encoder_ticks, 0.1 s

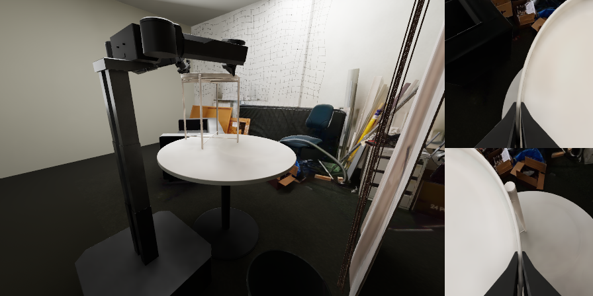R joints -90 12 75 -71 -76 -54 68, 644 -39 529, 60 13 -79, 7 -99 -11, 4. L joints 90 -55 -75 82 84 39 -67, 592 398 531, 61 3 -79, 20 -97 12, 5. Camera -384 -854 409, 71 63 -31, 67 -75 0
1027,2184,2898,1235,1184,1433,2818,4,3069,1422,1199,2984,3002,2495,1288,5

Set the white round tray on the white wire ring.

1021,2185,2894,1232,1184,1431,2814,0,3073,1420,1199,2984,3002,2495,1289,0
